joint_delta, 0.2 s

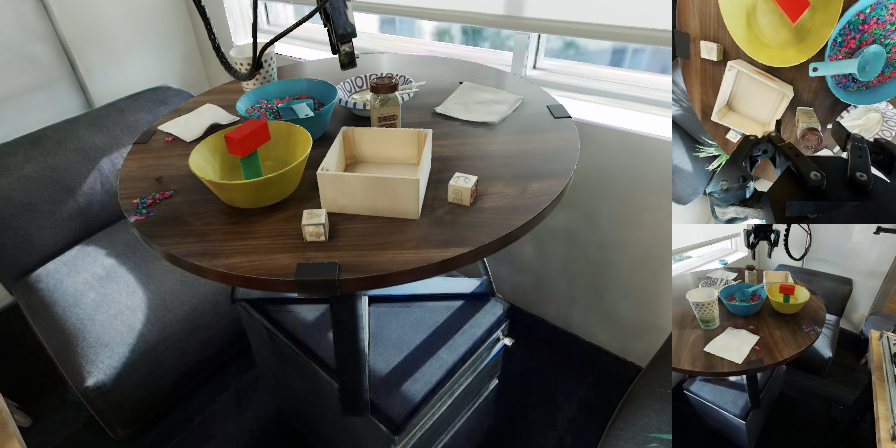R joints -2 20 -7 -94 -2 120 27, 676 -107 160, 8 -7 -99, 57 82 -1, 68. Camera 227 -580 371, 51 61 -61, 71 -70 -11

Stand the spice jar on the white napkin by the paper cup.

R504557493577497497543499
